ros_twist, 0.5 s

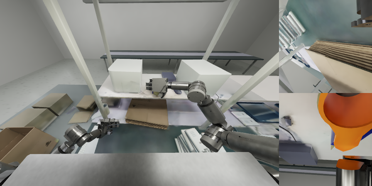R 579 -162 464, 64 -43 -64, -67 -71 -20, 108, tips -59 -35 150, -94 -156 147, -71 -179 144, -6 -90 64. L 397 198 198, 24 -97 6, 21 -1 -98, 128, tips -62 47 147, -94 191 126, -73 218 120, -11 105 32. Base. Camera 56 1 860, 76 -1 -65, -1 -100 0

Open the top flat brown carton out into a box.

right_twist: {linear: {x: -0.011, y: 0.006, z: 0.008}, angular: {x: 0.00, y: 0.00, z: 0.00}}
right_gripper: {position: 0.120}
right_thumb: {thumb_x: 0.000, thumb_y: 0.005, thumb_z: 0.001}
right_index: {index_x: -0.007, index_y: -0.010, index_z: 0.000}
right_middle: {middle_x: -0.007, middle_y: -0.010, middle_z: -0.001}
right_ring: {ring_x: 0.000, ring_y: 0.000, ring_z: 0.000}
left_twist: {linear: {x: 0.000, y: 0.000, z: 0.000}, angular: {x: 0.00, y: 0.00, z: 0.00}}
left_gripper: {position: 0.128}
left_thumb: {thumb_x: 0.000, thumb_y: 0.000, thumb_z: 0.000}
left_index: {index_x: 0.000, index_y: 0.000, index_z: 0.000}
left_middle: {middle_x: 0.000, middle_y: 0.000, middle_z: 0.000}
left_ring: {ring_x: 0.000, ring_y: 0.000, ring_z: 0.000}
cmd_vel: {linear: {x: 0.000, y: 0.000}, angular: {z: 0.000}}
